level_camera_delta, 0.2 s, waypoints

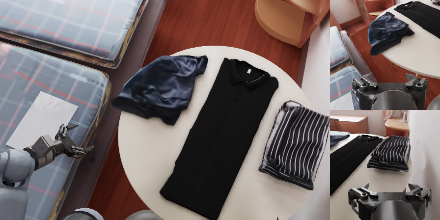R 423 1078 33, 13 58 80, 99 0 -15, 103. L -288 1085 325, 47 72 52, 63 14 -76, 94. Camera 1187, 0 93 36, 100 0 0

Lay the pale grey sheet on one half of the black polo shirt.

L436508512498510513491
